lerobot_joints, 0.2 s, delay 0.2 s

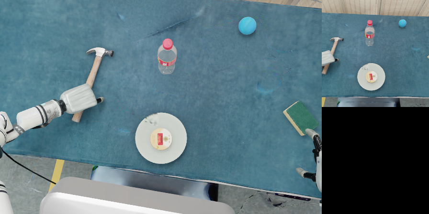R joints 2 -58 1 -97 -87 87 -1, 316 -418 241, 37 58 -72, 86 7 50, 105, tips -42 64 139, -52 162 136, -39 79 76, -54 83 61, -64 75 55. L joints -50 -87 23 -46 101 61 -5, 405 268 20, 3 2 -100, 49 -87 0, 84, tips -2 68 146, 12 143 150, 18 84 88, 28 75 78, 50 74 68. Camera 225 -26 1107, 18 2 -98, 13 -99 0
{"right_j1.pos": 1.8, "right_j2.pos": -57.7, "right_j3.pos": 1.2, "right_j4.pos": -96.6, "right_j5.pos": -87.1, "right_j6.pos": 86.6, "right_j7.pos": -0.9, "right_grip.pos": 100, "right_thumb_x.pos": -42.1, "right_thumb_y.pos": 64.1, "right_thumb_z.pos": 138.8, "right_index_x.pos": -52.4, "right_index_y.pos": 161.8, "right_index_z.pos": 136.4, "right_middle_x.pos": -39.0, "right_middle_y.pos": 79.4, "right_middle_z.pos": 75.8, "right_ring_x.pos": -53.7, "right_ring_y.pos": 83.0, "right_ring_z.pos": 61.2, "right_little_x.pos": -64.4, "right_little_y.pos": 74.8, "right_little_z.pos": 55.0, "left_j1.pos": -50.1, "left_j2.pos": -86.9, "left_j3.pos": 22.7, "left_j4.pos": -46.1, "left_j5.pos": 100.7, "left_j6.pos": 61.4, "left_j7.pos": -5.4, "left_grip.pos": 80, "left_thumb_x.pos": -1.7, "left_thumb_y.pos": 68.3, "left_thumb_z.pos": 145.8, "left_index_x.pos": 11.9, "left_index_y.pos": 142.9, "left_index_z.pos": 150.1, "left_middle_x.pos": 17.9, "left_middle_y.pos": 84.0, "left_middle_z.pos": 88.2, "left_ring_x.pos": 28.4, "left_ring_y.pos": 75.5, "left_ring_z.pos": 77.7, "left_little_x.pos": 50.1, "left_little_y.pos": 74.2, "left_little_z.pos": 67.5}

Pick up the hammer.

{"right_j1.pos": 1.8, "right_j2.pos": -57.7, "right_j3.pos": 1.2, "right_j4.pos": -96.6, "right_j5.pos": -87.1, "right_j6.pos": 86.6, "right_j7.pos": -0.9, "right_grip.pos": 100, "right_thumb_x.pos": -42.1, "right_thumb_y.pos": 64.1, "right_thumb_z.pos": 138.8, "right_index_x.pos": -52.4, "right_index_y.pos": 161.8, "right_index_z.pos": 136.4, "right_middle_x.pos": -39.0, "right_middle_y.pos": 79.4, "right_middle_z.pos": 75.7, "right_ring_x.pos": -53.7, "right_ring_y.pos": 83.0, "right_ring_z.pos": 61.2, "right_little_x.pos": -64.4, "right_little_y.pos": 74.8, "right_little_z.pos": 55.0, "left_j1.pos": -55.9, "left_j2.pos": -87.2, "left_j3.pos": 20.7, "left_j4.pos": -52.9, "left_j5.pos": 98.9, "left_j6.pos": 56.9, "left_j7.pos": -0.6, "left_grip.pos": 86, "left_thumb_x.pos": -1.7, "left_thumb_y.pos": 68.3, "left_thumb_z.pos": 145.8, "left_index_x.pos": 12.0, "left_index_y.pos": 142.2, "left_index_z.pos": 150.1, "left_middle_x.pos": 17.9, "left_middle_y.pos": 84.0, "left_middle_z.pos": 88.2, "left_ring_x.pos": 28.4, "left_ring_y.pos": 75.5, "left_ring_z.pos": 77.7, "left_little_x.pos": 50.1, "left_little_y.pos": 74.2, "left_little_z.pos": 67.5}
